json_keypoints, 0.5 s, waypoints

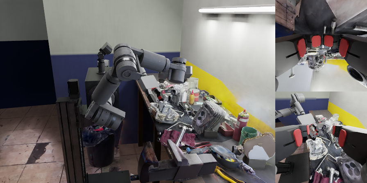R 521 -12 306, 21 86 -47, 97 -24 0, 106. L 517 178 18, 37 -56 -74, 77 63 -9, 1. Base. Head 0 45. Camera 103 -1324 724, 14 93 -34, 99 -15 0
{"right": {"points": [495.5, -115.0, 362.7, 459.5, 2.7, 305.9, 581.9, -27.1, 306.3]}, "left": {"points": [472.8, 245.1, 107.6, 525.3, 184.7, 17.5, 508.9, 171.4, 19.4]}, "base": [0.0, 0.0, 0.000], "head": [0.000, 0.785]}

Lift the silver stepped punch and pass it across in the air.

{"right": {"points": [495.5, -115.0, 362.9, 459.6, 2.6, 306.1, 581.9, -27.1, 306.5]}, "left": {"points": [469.9, 243.8, 117.5, 534.8, 183.4, 36.0, 519.7, 170.3, 36.1]}, "base": [0.0, 0.0, -0.001], "head": [0.000, 0.786]}
